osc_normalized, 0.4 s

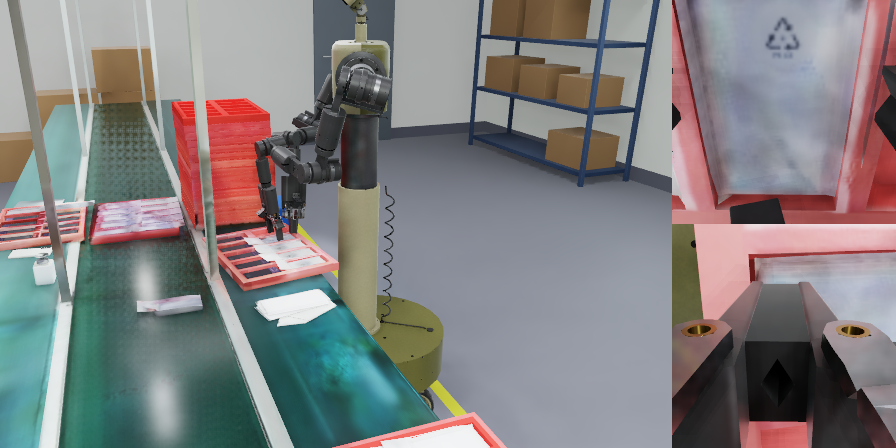R 304 56 55, 1 28 -96, 88 45 15, 0. L 368 84 38, -12 -7 -99, 50 -86 0, 74. Base. Camera 80 2164 849, 3 -94 -34, -100 -3 0

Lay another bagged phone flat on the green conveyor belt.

[0.022, 0.012, -0.041, 0.000, 0.000, 0.000, 1.00, 0.003, 0.014, -0.005, 0.005, -0.001, 0.000, -0.96, 0.000, 0.000, 0.000]
